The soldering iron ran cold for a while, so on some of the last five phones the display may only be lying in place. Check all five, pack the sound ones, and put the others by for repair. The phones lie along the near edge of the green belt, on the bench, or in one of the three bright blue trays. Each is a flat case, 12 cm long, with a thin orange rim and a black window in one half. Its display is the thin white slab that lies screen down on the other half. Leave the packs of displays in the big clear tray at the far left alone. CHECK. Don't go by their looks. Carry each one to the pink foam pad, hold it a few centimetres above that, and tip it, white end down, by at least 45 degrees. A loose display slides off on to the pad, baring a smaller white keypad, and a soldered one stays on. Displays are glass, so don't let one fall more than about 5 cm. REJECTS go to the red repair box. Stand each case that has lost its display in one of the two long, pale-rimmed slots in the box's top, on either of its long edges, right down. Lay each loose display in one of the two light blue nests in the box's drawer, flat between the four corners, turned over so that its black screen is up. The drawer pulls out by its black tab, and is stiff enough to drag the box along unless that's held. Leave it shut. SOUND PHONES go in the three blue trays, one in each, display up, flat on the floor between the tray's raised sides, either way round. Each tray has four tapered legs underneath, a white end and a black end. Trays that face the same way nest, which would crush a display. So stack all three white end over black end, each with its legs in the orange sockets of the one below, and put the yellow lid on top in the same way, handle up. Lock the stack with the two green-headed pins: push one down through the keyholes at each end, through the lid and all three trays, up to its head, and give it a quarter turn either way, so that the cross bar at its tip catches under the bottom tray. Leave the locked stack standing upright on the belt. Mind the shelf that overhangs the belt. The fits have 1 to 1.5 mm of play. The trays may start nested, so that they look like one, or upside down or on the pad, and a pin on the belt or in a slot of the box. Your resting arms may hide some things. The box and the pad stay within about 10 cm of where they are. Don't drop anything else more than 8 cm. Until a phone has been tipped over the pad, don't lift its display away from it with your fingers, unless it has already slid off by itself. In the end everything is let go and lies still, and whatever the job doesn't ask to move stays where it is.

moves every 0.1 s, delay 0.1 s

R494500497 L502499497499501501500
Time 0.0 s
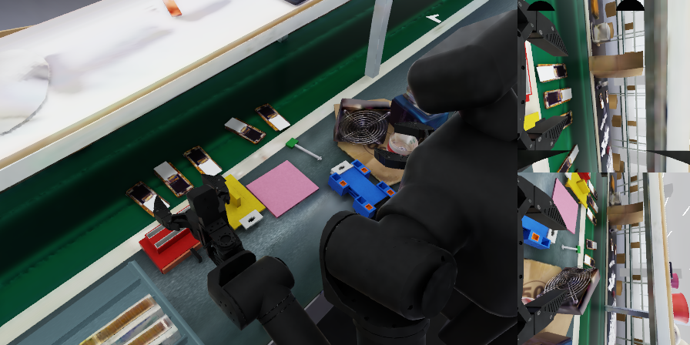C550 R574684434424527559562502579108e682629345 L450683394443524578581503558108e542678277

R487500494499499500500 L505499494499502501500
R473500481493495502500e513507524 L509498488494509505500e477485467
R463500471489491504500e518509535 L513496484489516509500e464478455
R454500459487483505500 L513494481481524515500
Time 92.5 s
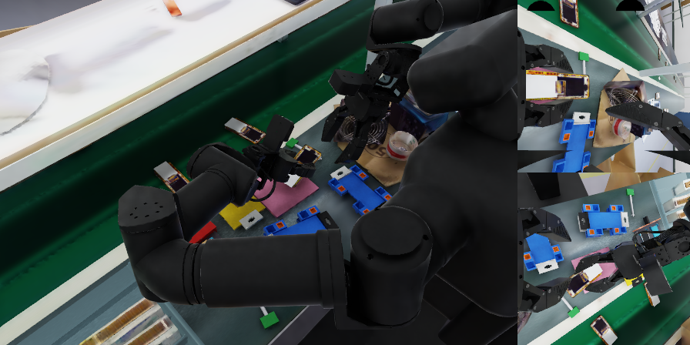C550 R543679415462592489469498595072e632612460 L528700426552559562576501436052e465626315

L492492493516499485490
L492496494512498489490
L493492497511499490490
L492494496511499491490
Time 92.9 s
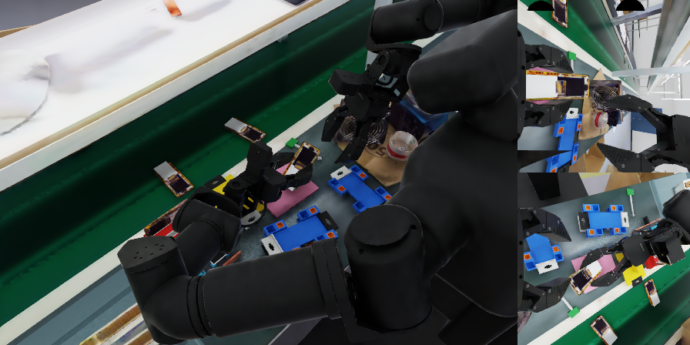C550 R543679415462592489469498595072e632612460 L526696423561531572576499436052e467637305

L492495498510499492490
L495495498509500493490
L495497500506499495490
L496498501504499497490
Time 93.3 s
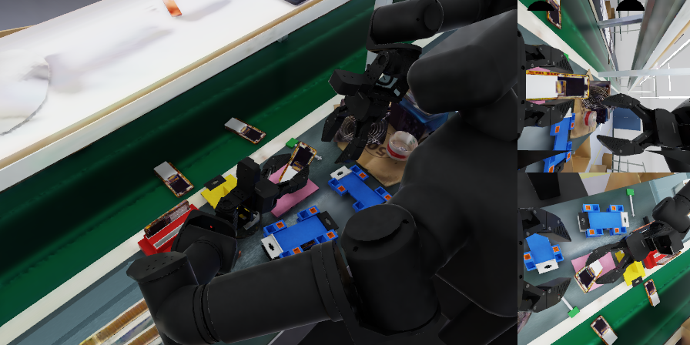C550 R543679415462592489469498595072e632612460 L524694420564515576576500436052e470643305

L497497502
L498497503
L498496503
L499496503
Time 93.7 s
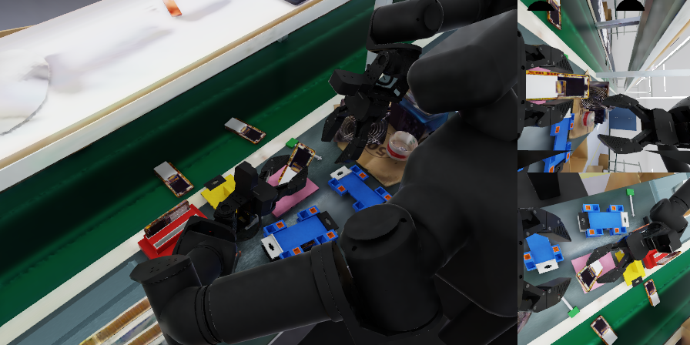C550 R543679415462592489469498595072e632612460 L524694420564512576577500436052e471645305

L499496503
L499497502
L499498501
hold
hold
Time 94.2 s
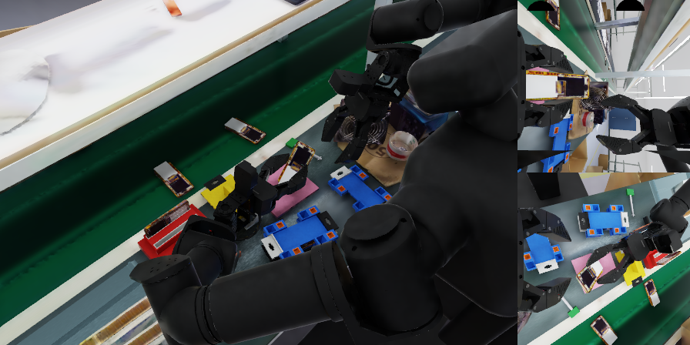C550 R543679415462592489469498595072e632612460 L524693421564512576577500436052e471644304

hold
L500499494499501500490
L500498488499501501490
L501494473492506508490
L503490461485511514490
L502478452481516520490
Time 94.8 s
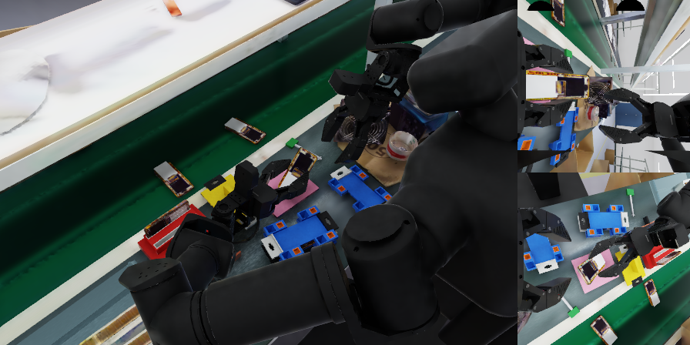C550 R543679415462592489469498595072e632612460 L524693413567523571573499432052e468638299

L504478445477519524490
L503486441477518526490
L503496439477517527490
L502510445479513523490
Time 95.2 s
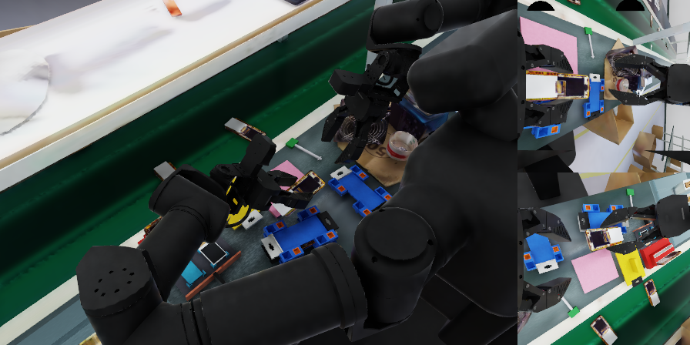C550 R543679415462592489469498595072e632612460 L525688390566565539556494417052e464617289

L501516455482511521490
L501518470488507512490
L502513484495504505490
L499510492
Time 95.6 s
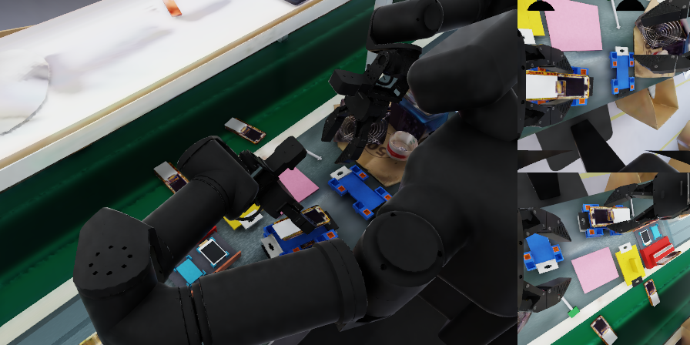C550 R543679415462592489469498595072e632612460 L525693375552584516546488412052e463610292

L501505496
L500503498
L500502498
L500502498
L500502498
L500502498
hold
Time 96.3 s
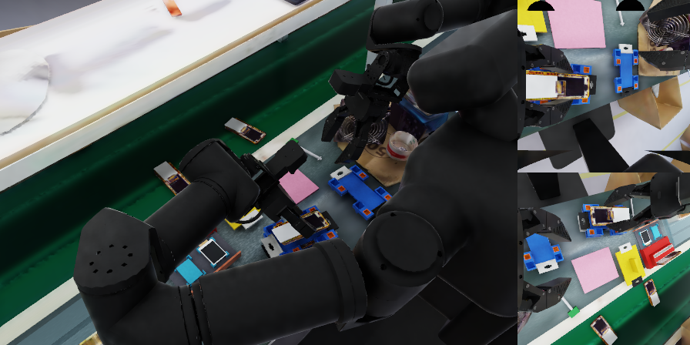C550 R543679415462592489469498595072e632612460 L525695374551585514546487412052e463610292

hold
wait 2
L499503500
L499506500
L498507500
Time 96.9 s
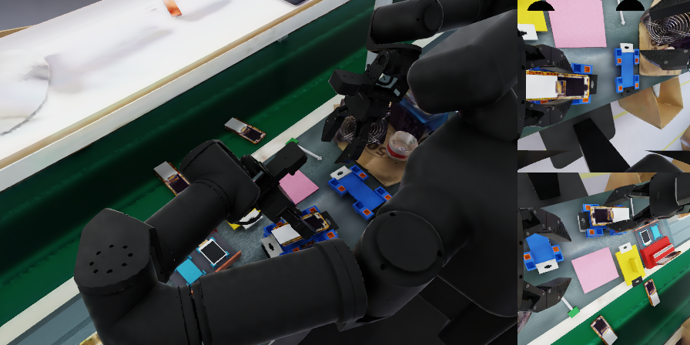C550 R543679415462592489469498595072e632612460 L525696373551585514546487412052e463610292

L499507500
L500507500
L500506501
L502504502
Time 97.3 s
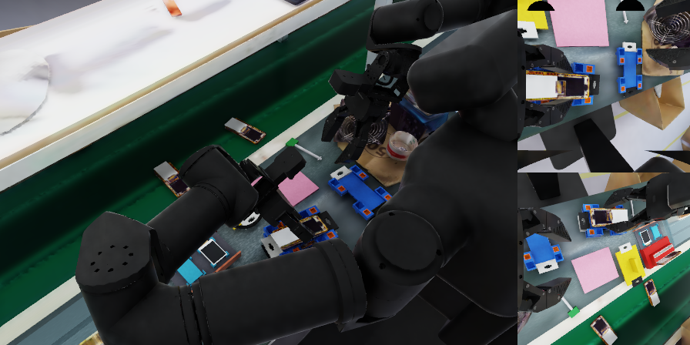C550 R543679415462592489469498595072e632612460 L525699373551585514546486412052e463611292

L505501503
L504501502501500496490
L502501501502500493490
L498503502502499496490
